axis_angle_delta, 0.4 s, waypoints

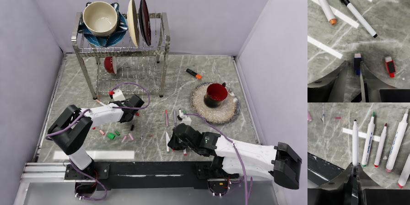R 120 -85 66, 46 46 -76, 16 -88 -44, 8. L 286 156 32, 57 31 -76, 51 -86 4, 24. Camera -172 20 956, 50 -3 -87, -1 -100 2

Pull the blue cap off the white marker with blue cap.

right position: 0.9 -8.0 -1.2; rotation: -0.81 -0.43 -0.39 25.6; gripper: 0.0
left position: -0.4 0.6 1.9; rotation: 0.75 0.62 -0.22 2.0; gripper: 2.4
